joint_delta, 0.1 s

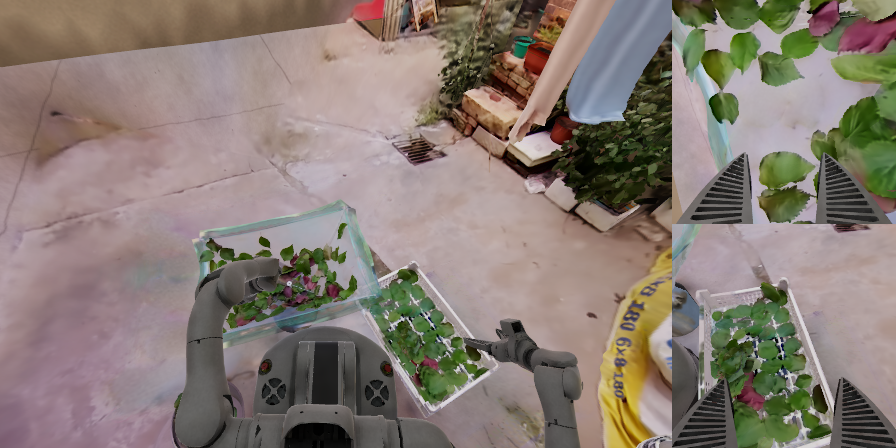R joints -123 -51 69 -119 27 -63 57, 344 -560 584, 56 14 -82, 24 -97 0, 119. L joints -31 14 156 -68 -154 44 50, 558 416 450, 13 64 -76, -21 -73 -65, 81. Camera -68 -20 1695, 64 -1 -77, 0 -100 1

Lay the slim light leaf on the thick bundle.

L501501500500501502497502
